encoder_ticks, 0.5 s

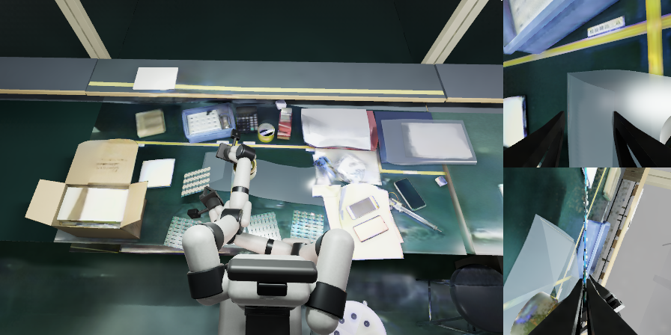R joints -1 -5 -75 -83 -102 44 -28, 409 244 122, 84 40 -36, 23 34 91, 4. L joints -17 -20 2 -72 -50 70 -5, 602 190 94, 44 44 -78, -8 -85 -52, 45. Camera -93 33 1268, 47 2 -88, 1 -100 -1
2034,1995,1198,1108,892,2546,1726,4,1857,1823,2073,1226,1478,2843,1987,45

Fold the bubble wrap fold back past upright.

1952,2325,1290,869,1214,2135,2001,0,1880,1900,2033,1108,1493,2919,1872,26
